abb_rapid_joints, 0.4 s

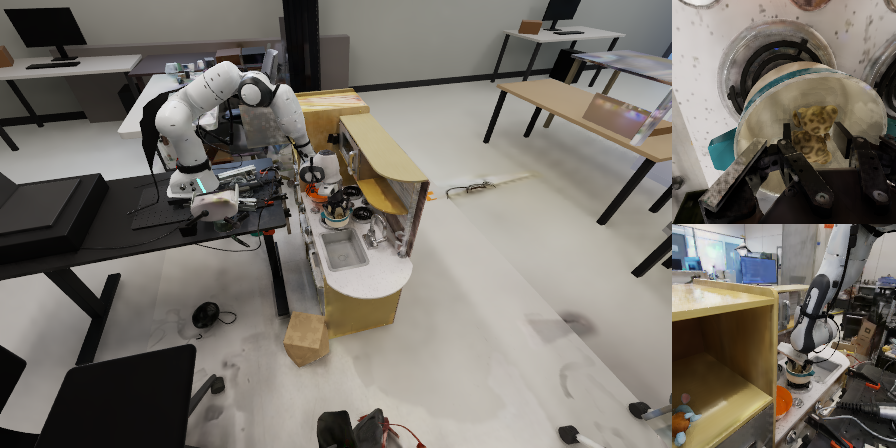R joints -5 60 -9 -104 1 173 78, 611 -169 45, 14 -13 -98, 99 6 13, 49. Camera 339 -1246 999, 17 72 -67, 97 -23 0
MoveAbsJ [-5.3,59.9,-8.7,-104.1,0.7,172.5,77.9], vmax, fine, tool0;
g_MoveTo 49.0;

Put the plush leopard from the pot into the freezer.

MoveAbsJ [-4.9,60.3,-9.0,-104.0,0.7,173.0,77.6], vmax, fine, tool0;
g_MoveTo 49.4;
